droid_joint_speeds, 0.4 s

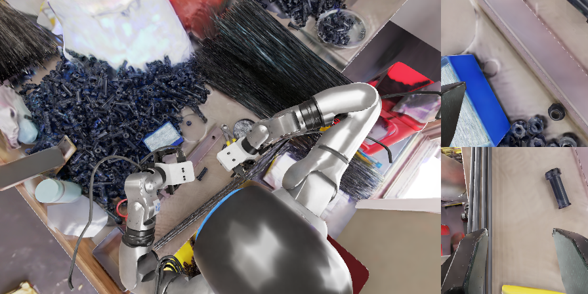R joints -30 -97 39 -51 61 24 23, 152 -88 101, 9 63 -77, 98 -19 -3, 41. L joints -59 41 -40 -14 17 17 -80, 269 6 89, 7 -47 -88, -72 59 -37, 82. Camera 103 0 686, 18 -20 -96, -74 -67 0

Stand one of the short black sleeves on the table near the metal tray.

[0.00, 0.00, 0.00, 0.00, 0.00, 0.00, 0.00, 0.49, -0.47, 0.01, -0.71, 0.23, 0.19, -0.40, 0.01, 0.00]
